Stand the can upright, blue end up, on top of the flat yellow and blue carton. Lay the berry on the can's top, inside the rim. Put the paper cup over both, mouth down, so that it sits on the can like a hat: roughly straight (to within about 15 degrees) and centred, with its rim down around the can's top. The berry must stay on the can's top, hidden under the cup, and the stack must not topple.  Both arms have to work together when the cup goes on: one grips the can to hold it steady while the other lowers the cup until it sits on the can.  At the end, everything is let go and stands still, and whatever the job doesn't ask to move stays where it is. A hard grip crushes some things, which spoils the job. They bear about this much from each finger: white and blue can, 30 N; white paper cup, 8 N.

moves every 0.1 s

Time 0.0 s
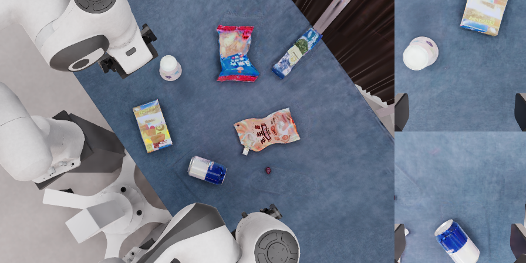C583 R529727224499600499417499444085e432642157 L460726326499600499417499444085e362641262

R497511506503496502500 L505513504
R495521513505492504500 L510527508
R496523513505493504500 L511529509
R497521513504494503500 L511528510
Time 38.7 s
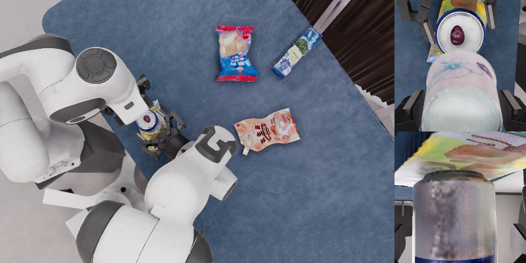C583 R460783294428534561435499424083e480650224 L455747303500600500418500443060e351648255

R500502502500500499476
R501502501500500499480
R500501500500500500488
hold
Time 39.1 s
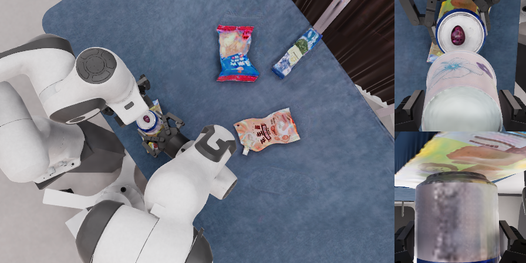C583 R460784295428535561435499424062e480650224 L455747303500600500418500443060e351648255

hold
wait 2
L506502492501500499500
L512504484
L515508479
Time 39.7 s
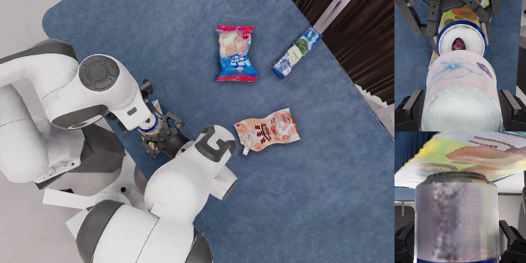C583 R460784295428534561435499424061e480650224 L458747299501600500418501443060e352648256

L514511481
L511514487
L509517490
L504518495
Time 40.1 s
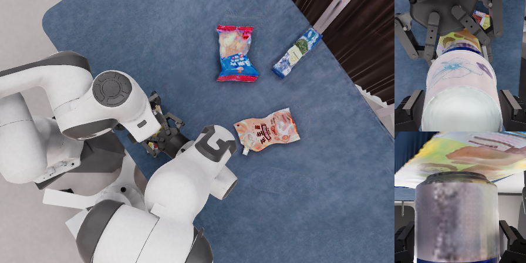C583 R460784295428534561435499424061e480650224 L462753294500600500418500443060e357644259

L502516498
L501513499
L501510499
L501509499
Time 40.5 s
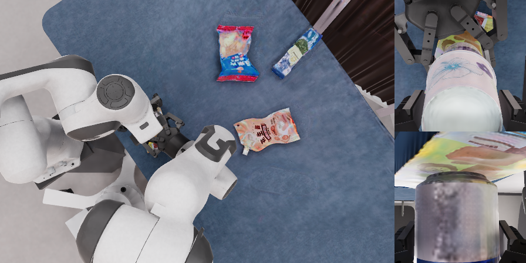C583 R460784295428534561435499424061e480650224 L462758294500600500418500443060e360642261

L501508499
L501507499
L500507499
L500506500
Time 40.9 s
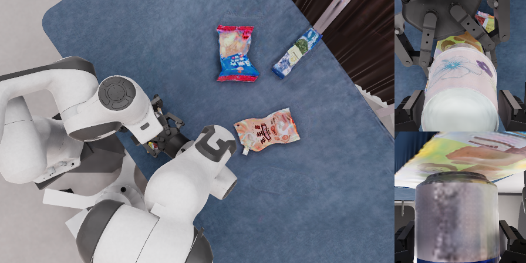C583 R460784295428534561435499424061e480650224 L462761294500600500418500443060e363641261

L500505499
L501503499e505500496
L501502499e503500495
hold
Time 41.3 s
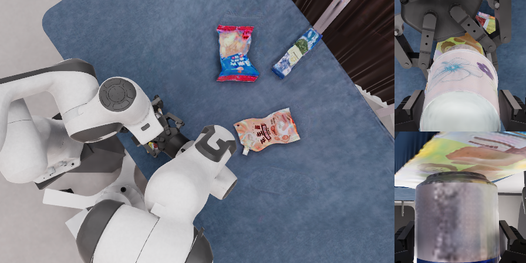C583 R460784295428534561435499424061e480650224 L462762294500600500418501443060e364641261

hold
hold
hold
L500500500500500500525
L500500500500500500525
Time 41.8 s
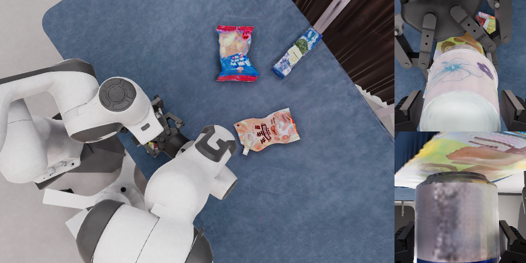C583 R460784295428534561435499424061e480650224 L462762294500600500418501443067e364641260

L500500500500500500522
L500499500500500500513
R500500500500500500524 L499484501
R500500500500500500524 L498469502
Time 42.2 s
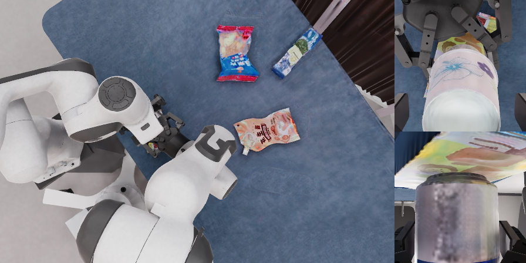C583 R460784295428535561435499424064e480650224 L462761294501600500418501443085e363641260

R500499500500500500521 L497469502
R499497501501500500513 L494472505
R499497500 L493474508
R499498500 L493472509
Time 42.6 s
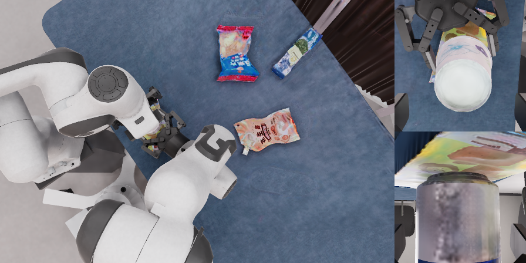C583 R460784295428534560435499424085e480650223 L461747296501600500418501443085e354647256

R511494490 L491475509
R522488482 L490481510
R521489484 L493484509
R517488486 L495488505e497506491
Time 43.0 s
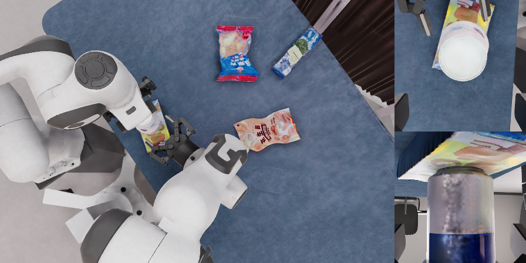C583 R467780289429534561435500424085e482647219 L458739299501600500418501443085e350650253

R511491488 L496496503e499503493
R516488486 L496496504
R513490490 L497495502
R507493492 L498497500
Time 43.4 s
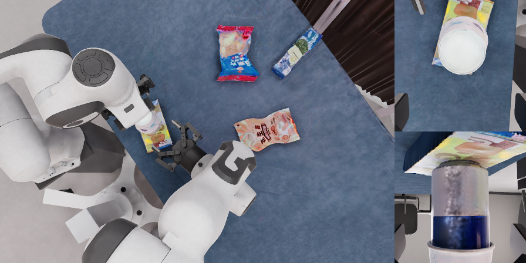C583 R472777285429534561435500424085e482645214 L457738301501600500418501443085e350651251

R505494494 L498499500
R508492493
R507493494
R504495495
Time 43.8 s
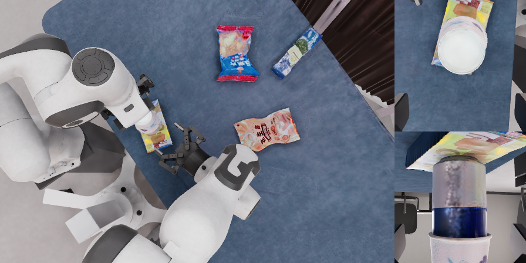C583 R474774283429534561435500424085e482644212 L457738301501600500418501443085e350651251

R503497497
R504495497
R504495496
R504494496
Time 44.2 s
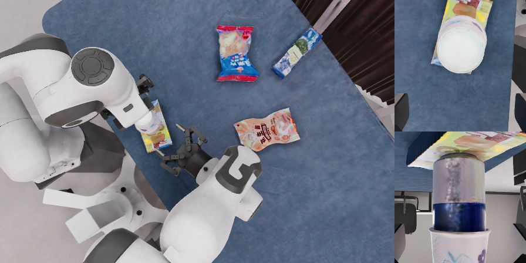C583 R476773282428534561435500424085e482643210 L457738301501600500418501443085e349651251

R503496497
R501498498
hold
hold
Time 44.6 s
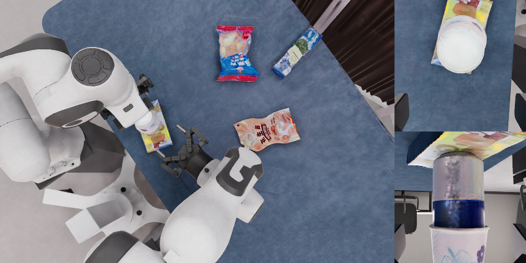C583 R476772281428534561435499424085e482642209 L457738301501600500418501443085e349651251

hold
hold
hold
hold
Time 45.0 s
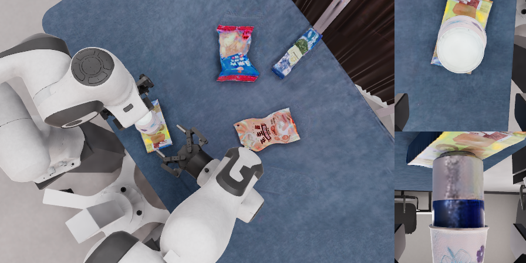C583 R476772281428534561435500424085e482642209 L457738301501600500418501443085e349651251

hold
hold
hold
hold
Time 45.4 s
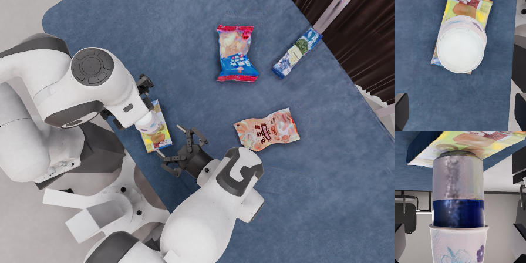C583 R476772281428534561435500424085e482642209 L457738301501600500418501443085e349651251

hold
hold
hold
hold
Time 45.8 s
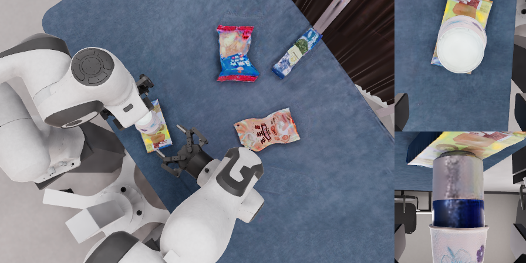C583 R476772281428534561435500424085e482642209 L457738301501600500418501443085e349651251

done
